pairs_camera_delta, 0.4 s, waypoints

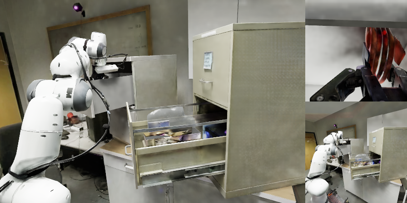R -350 -78 1144, -14 88 45, -72 22 -66, 24. Camera 662, -6 -97 -24

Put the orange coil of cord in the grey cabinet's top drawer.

position x=+2 y=+6 z=+2 rotation rx=-0.3 ry=+0.5 rz=+0.1 grip=+41
